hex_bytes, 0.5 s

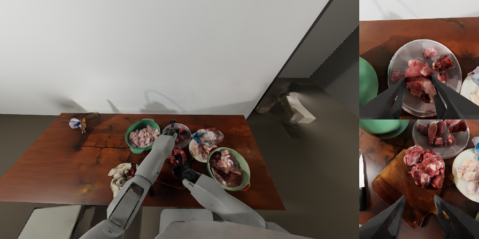R -7 805 242, -26 82 51, 91 3 42, 66. L -58 822 537, 4 78 63, 100 0 -7, 50. Base. Camera 922, 0 77 63, 100 1 0

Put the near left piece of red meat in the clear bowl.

83C7F97FA7FD80F80247E7318039517F77857FB839800800800
